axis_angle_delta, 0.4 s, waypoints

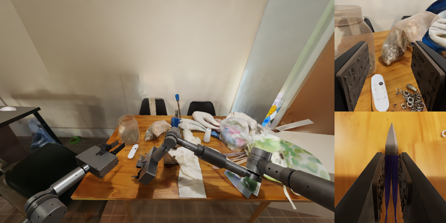R 403 145 49, 1 53 -85, 99 -10 -5, 11. L 479 252 197, 90 -41 -17, -41 -91 0, 36. Base. Camera 75 1 632, 87 0 -50, 0 -100 1

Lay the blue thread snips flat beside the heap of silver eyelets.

right position: 0.4 2.2 -0.7; rotation: -0.58 -0.69 0.43 3.6; gripper: 0.0
left position: 0.0 0.0 0.0; rotation: -0.87 -0.40 -0.30 0.1; gripper: 3.4
base: 0.0 0.0 0.0
